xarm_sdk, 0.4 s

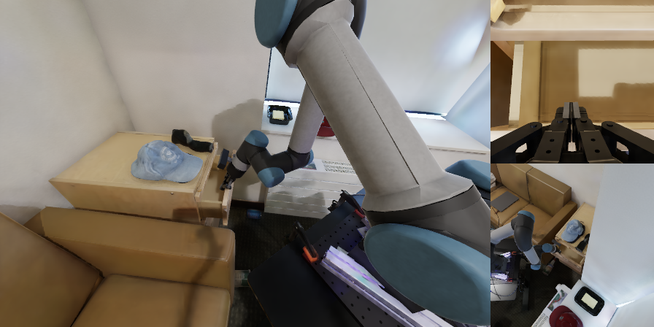R 535 186 -60, 27 35 -90, 80 -60 1, 1. Camera 73 411 500, 62 -45 -64, -55 -83 5
arm.set_servo_cartesian([535.5, 186.1, -59.8, 179.6, -26.5, 53.3])
arm.set_gripper_position(13)

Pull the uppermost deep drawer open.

arm.set_servo_cartesian([512.3, 157.3, -64.0, 179.9, -20.6, 53.2])
arm.set_gripper_position(3)
